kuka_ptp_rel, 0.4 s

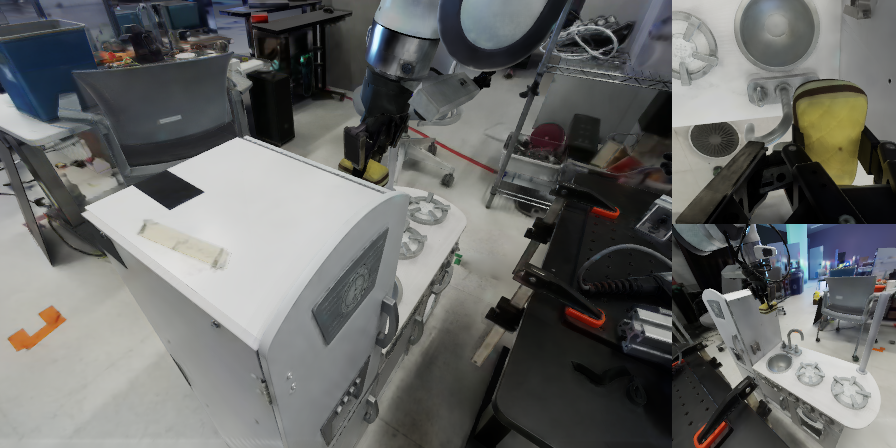R joints 0 33 10 -116 -12 159 19, 632 119 331, 17 6 -98, 1 100 6, 40. Camera 366 533 623, 48 -59 -65, -78 -63 1

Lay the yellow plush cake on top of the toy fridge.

PTP_REL {A1 3.20, A2 -4.45, A3 2.64, A4 5.66, A5 -0.08, A6 -10.78, A7 2.63}
GRIP(0.5)
